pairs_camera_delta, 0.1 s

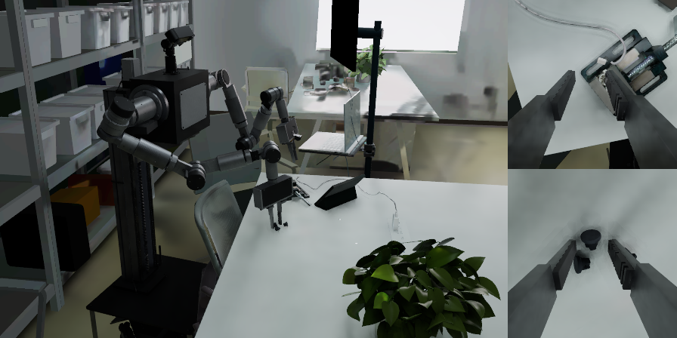R 86 208 1911, 9 92 37, 76 -31 57, 32. L 185 -47 2258, 26 94 23, -34 31 -89, 30. Camera 870, 0 -94 -34

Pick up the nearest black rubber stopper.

R: position x=-1 y=+2 z=+0 rotation rx=+0.6 ry=+0.3 rz=+0.4 grip=-2 | L: position x=+0 y=+0 z=+0 grip=+1
